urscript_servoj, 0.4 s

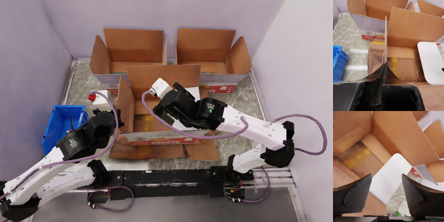R joints 69 82 88 -52 36 -1, 215 -22 302, 77 32 -55, 60 -67 44, 83. L joints -55 38 49 -39 -45 -33, 204 196 278, 95 -10 -30, -3 -97 22, 2. Camera -191 45 943, 50 -6 -86, -5 -100 4
servoj([1.2061, 1.4237, 1.5287, -0.8999, 0.6307, -0.0251]) # right
rq_move(2) # right
servoj([-0.9578, 0.6564, 0.8623, -0.6750, -0.7887, -0.5675]) # left
rq_move(248) # left

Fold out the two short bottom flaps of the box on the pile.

servoj([1.1731, 1.7041, 1.6929, -1.1067, 0.9596, 0.3508]) # right
rq_move(0) # right
rq_move(255) # left
